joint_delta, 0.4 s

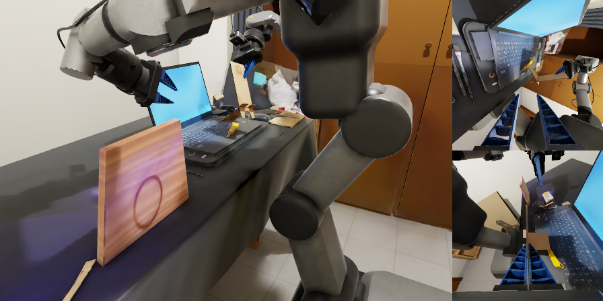R joints -44 -75 46 -85 40 -79 18, 312 -172 232, -22 83 -52, 92 0 -40, 3. L joints -51 64 -50 -72 -40 -75 -90, 378 150 216, -10 -84 -53, 8 -54 84, 35. Camera -187 821 402, 46 -80 -38, -87 -50 0

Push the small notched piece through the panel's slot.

R427465591572505392494497 L499502495499504504501501
